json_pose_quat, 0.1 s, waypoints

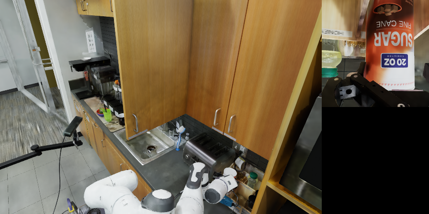R 649 -231 162, 87 25 -42, -29 96 -2, 87. Camera -208 -630 1096, 55 69 -46, 78 -62 0
{"arm": {"position": [0.649, -0.231, 0.162], "rotation": [0.534, -0.126, 0.833, 0.071], "gripper": 0.087}}

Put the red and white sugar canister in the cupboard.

{"arm": {"position": [0.669, -0.236, 0.158], "rotation": [0.532, -0.110, 0.836, 0.072]}}
